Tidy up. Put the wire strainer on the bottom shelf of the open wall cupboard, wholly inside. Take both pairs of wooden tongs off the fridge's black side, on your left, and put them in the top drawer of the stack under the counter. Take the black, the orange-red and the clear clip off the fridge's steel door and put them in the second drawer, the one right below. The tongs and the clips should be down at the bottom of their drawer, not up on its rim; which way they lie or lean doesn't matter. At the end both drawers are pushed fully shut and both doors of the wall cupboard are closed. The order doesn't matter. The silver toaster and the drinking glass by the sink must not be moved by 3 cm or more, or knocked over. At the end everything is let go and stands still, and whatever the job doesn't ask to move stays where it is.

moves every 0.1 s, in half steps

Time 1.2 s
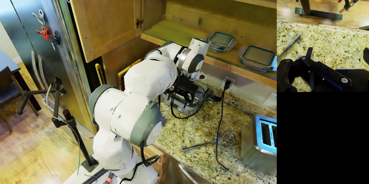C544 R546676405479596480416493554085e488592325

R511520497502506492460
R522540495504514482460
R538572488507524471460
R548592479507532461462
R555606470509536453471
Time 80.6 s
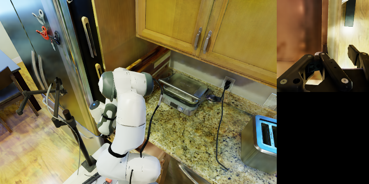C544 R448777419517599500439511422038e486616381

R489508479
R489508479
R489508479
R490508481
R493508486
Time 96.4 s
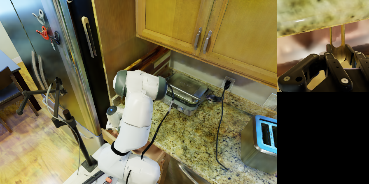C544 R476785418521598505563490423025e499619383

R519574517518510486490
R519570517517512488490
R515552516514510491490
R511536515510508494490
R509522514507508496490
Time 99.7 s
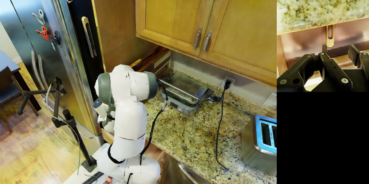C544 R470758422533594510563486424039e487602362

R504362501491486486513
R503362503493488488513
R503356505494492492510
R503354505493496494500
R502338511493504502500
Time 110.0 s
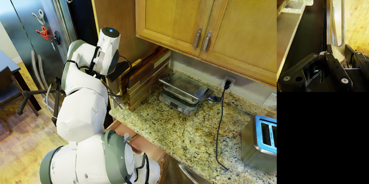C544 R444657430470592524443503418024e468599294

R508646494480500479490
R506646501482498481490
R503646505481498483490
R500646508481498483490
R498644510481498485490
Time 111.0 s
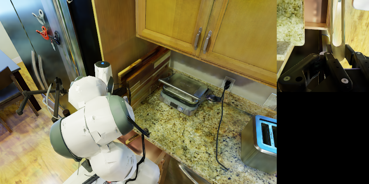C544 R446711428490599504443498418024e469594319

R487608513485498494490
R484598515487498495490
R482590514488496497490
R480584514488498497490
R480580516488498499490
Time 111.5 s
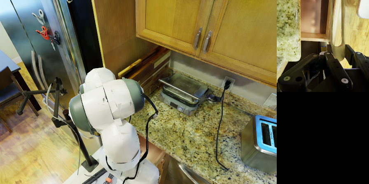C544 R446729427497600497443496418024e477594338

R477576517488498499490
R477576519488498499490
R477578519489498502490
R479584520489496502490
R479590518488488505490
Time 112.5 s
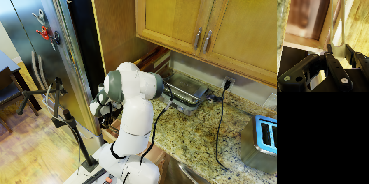C544 R444757426494599485466484407024e495607370

R508552516498432526490
R512548517499430522490
R517544516500430516490
R519540515502432511490
R523538514503434505490
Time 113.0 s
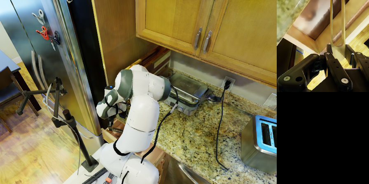C544 R448765427491598482507482402024e503614377

R532538514504434501490
R538538513505436497490
R542538512505436495490
R542540512505436495490
R542540514506436493490
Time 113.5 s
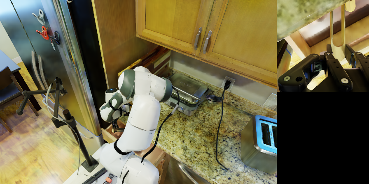C544 R454770427498599484542486410024e505617379

R539544516508438492490
R539548518511440490490
R533558518513452487490
R528566521518462484490
R522572522521478480490
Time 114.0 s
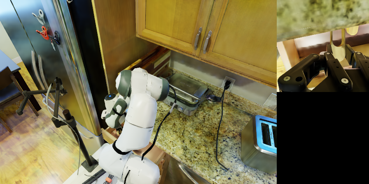C544 R462778427509599493566489425024e501620383

R513574524524492479490
R508574525526500477490
R508574529526504477490
R508570529526506479490
R509568531525506481490
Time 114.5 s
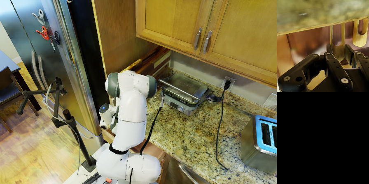C544 R463789428522597508564492424024e490625389

R510550527518504486490
R512536526511502488490
R513522524506500491490
R515514522506498491490
R516512520504498491515
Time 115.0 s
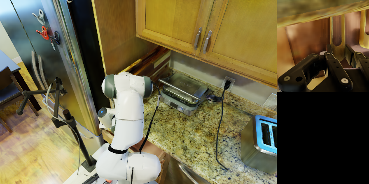C544 R463793430524596512562494422024e486629392

R517512516504498491515
R511510513504498493515
R506508508503498497508
R501506504
hold
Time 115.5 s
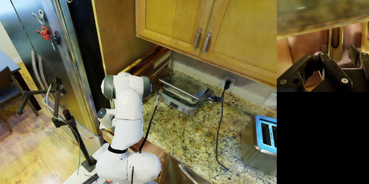C544 R464795432527595514563493423039e485630392

hold
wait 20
R498478493
R494456490
R487424485
R480398479
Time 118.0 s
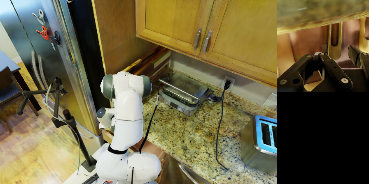C544 R463790431527595515563494422039e484626390

R470386472496498499461
R465380467494496499461
R456386463494494499464
R448396459493492496473
R439416453493492496482
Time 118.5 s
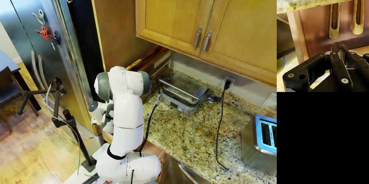C544 R452772426524596514564495423004e483613378

R432434449491492496492
R429464446491494496500
R427486443489494495500
R436512452489496493500
R444530460491498496500
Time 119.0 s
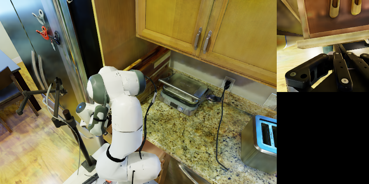C544 R439766417526596512567491426000e478609372

R462554477493500496500
R477572492492504498500
R488578507494504499500
R492578517
R501562529501500496500
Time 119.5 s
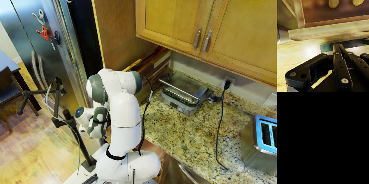C544 R438775414527596509566488426000e475614378

R511544540506498493500
R524528553511498490500
R536520562513496487500
R548520573518494484500
R562522585521494480500
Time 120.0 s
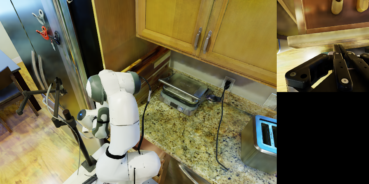C544 R443779420531594516568490428000e473618382

R571530591525492475500
R575538592525492473500
R570548587524490471500e479558544
R563556581521490472500
R552564574518490476500
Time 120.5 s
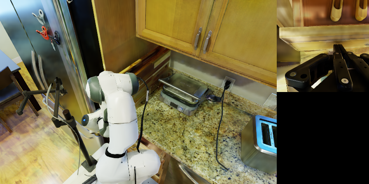C544 R456784432542585532572490432000e471623386

R545568568516490477500
R538566563513492479500
R535564560511492480500
R530560556510494484500
R531556553508494485500
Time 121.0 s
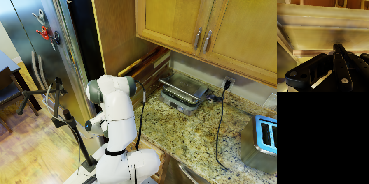C544 R462793440548578539575487435000e468632391

R528550548508496485500
R528544546507496487500
R523534541507498489500
R522526538506500493500
R519520533503500495500
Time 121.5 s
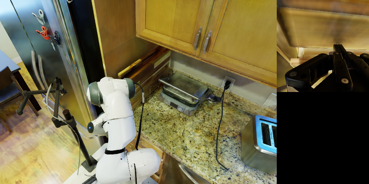C544 R466797444550576542576485436000e467638394

R517516533503500495500
R514516528
R511516523
R507516520
R508514518
R508514518
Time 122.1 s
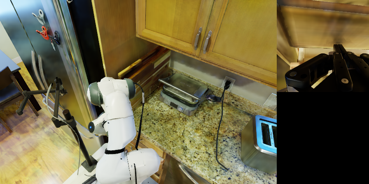C544 R467797446551575543576485436000e467638394

R508514518
R508512518
R508510516
R508508516
R504518507503498495500
R499526498504498491500
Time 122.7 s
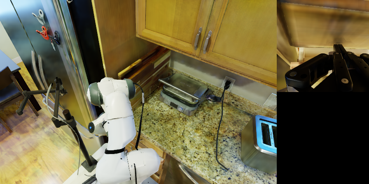C544 R467798446551575543576485437000e467640395

R496536491505496489500
R492542484505496489500
R493546488504496491500
R497546495503498495500
R503544505
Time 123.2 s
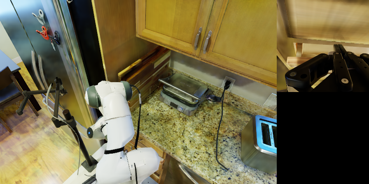C544 R466803444553571546577483438000e463645396

R507540512
R511538515
R509538513
R509540513
R513540515
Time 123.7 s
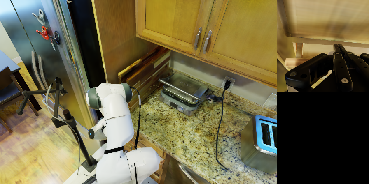C544 R468808446553571546577483438000e463649398

R513540515
R508538510
R503532505
R500524500
R489522485495504505500
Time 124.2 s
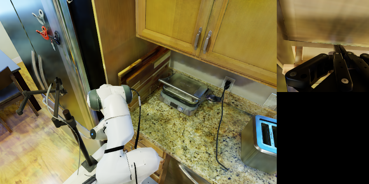C544 R469811449554570547577482438000e463653399

R479520474489504510500
R470520462486506517500
R464520454481508520500
R460516445477510525500
R447516432472510530500
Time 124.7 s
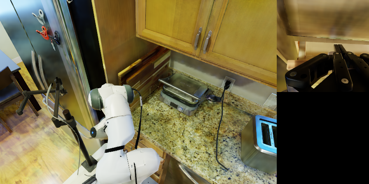C544 R467812447550575543576486437000e466652399

R429518417467510535500
R416518406464508539500
R407518399461506542500
R403516399461506544500
R407514399461506544500
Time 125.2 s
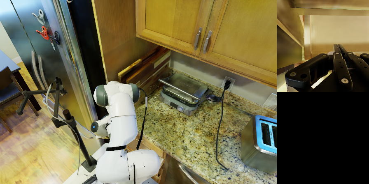C544 R456814438534590529576493435000e472649400

R410510402464506541500
R419508409469506536500
R424506414472504530500
R434504424475504525500
R441504430478502522500
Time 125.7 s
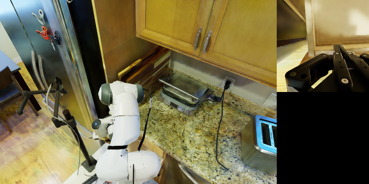C544 R446815427518597516574498433000e478649401

R453504446482502516500
R465504457487500511500
R473506467488500507500
R476506472490500508500
R478506472490500508500
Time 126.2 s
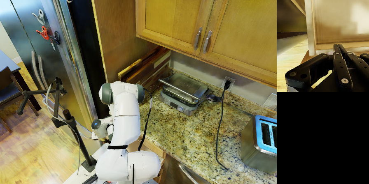C544 R443815424515598514574498433000e478649401

R478506472490500508500
R477504474490500506500
R481504477493500504500
R487504485
R494504492
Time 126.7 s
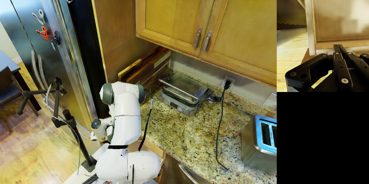C544 R440815420512599509574497433000e479650401

hold
R507500506
R508498508
R508498508
R508498508
R508498508
R508498508
R508498508
R506498508
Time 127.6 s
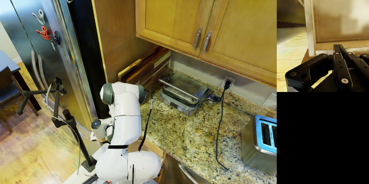C544 R440816420512599509574497432000e479650401

R504498507
R502498507
R501498506
R501498504
hold
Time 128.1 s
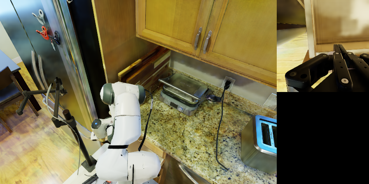C544 R440816421512599509574497432000e479649401

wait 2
R500478500
R500456500
R506424501495502495500
R510398500490506491500
R524374502483510486500
R540362504479512483500
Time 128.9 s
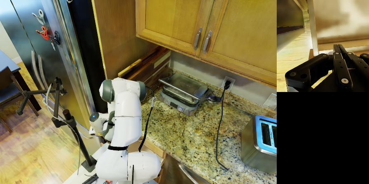C544 R441803424516599503571491430000e481640397

R552354498483510486500
R557354495486508488500
R560356492491504494500
R558360489493504494500
R556362491
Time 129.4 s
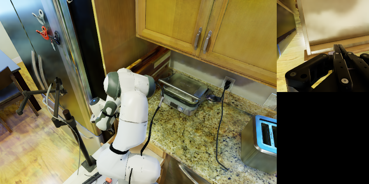C544 R448779427520598495566483427000e489622386

R554364490
R551366492
R551368494501500496500
R547372493
R545378494503500495500
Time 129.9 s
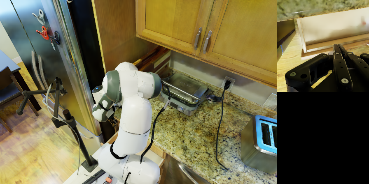C544 R455757429518598494566483427000e492607370

R543382494504500493540
R540386495504498493540
R538390495506498491540
R536394496506498491540
R534396496507498489532
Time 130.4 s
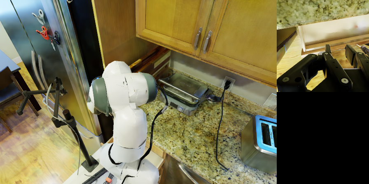C544 R459738430519598496566485426033e485597351

R534396496507498489524
R532392497509498490514
R529388499511498490506
R527378498511496490500
R523370499511496490500
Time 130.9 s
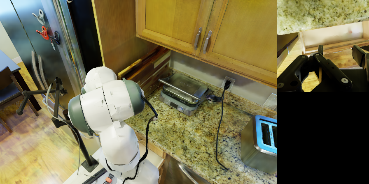C544 R462720432522598501567486427052e475593332

R523356499513496491500
R518344502514496491500
R516326504516494492500
R516316504516494492500
R510308502516494492500
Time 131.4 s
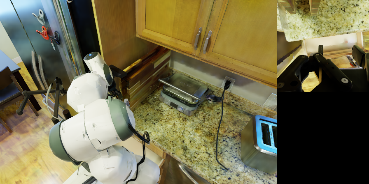C544 R466691434527596512569490428052e468595312

R506308501516494492500
R492312498518492494500e479524423
R481316495520492493500e481524434
R460324486522492493500
R441330480524492493500
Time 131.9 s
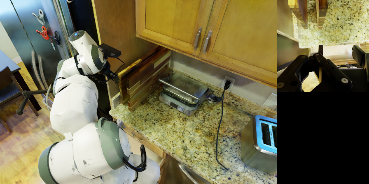C544 R462656435530591529573497432052e466599298

R418342472526490496500
R403352466526488496500
R384370460528490496500
R373384457528490496500
R363396455529492499500
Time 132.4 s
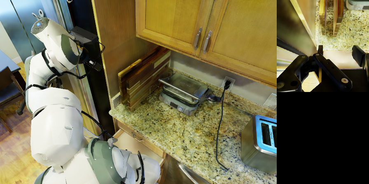C544 R441629429528582549581508441052e464604287

R360404456531494499500
R360406458531496499500
R359406462531496499500e481510495
R364408484532498493500e470502515
R370408504534500486500
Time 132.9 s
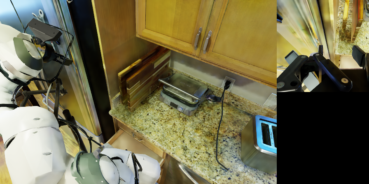C544 R413611419525569568586516452052e460608282

R383416542537504474500
R392424575537508466500
R413438605536512463500
R427444622532512460500
R451452612526512469500
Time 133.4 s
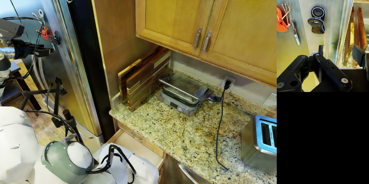C544 R395602430541544579588503453052e445611291

R464458596522510477500
R479462563517506490500
R487464536513504497500
R493468519510502502500
R497472514508502502500
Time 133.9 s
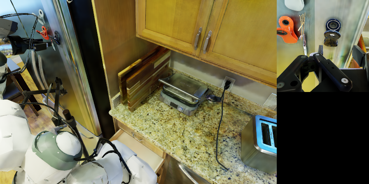C544 R391600438546536581587498451052e437613299

R499476514507502504500
R501480515508504502500
R501486515505502503500
R501492513
R500496508
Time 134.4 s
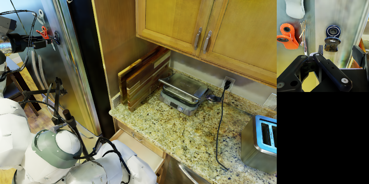C544 R392597439548534581586499450052e437613300

R499500504
R498502501
hold
hold
hold
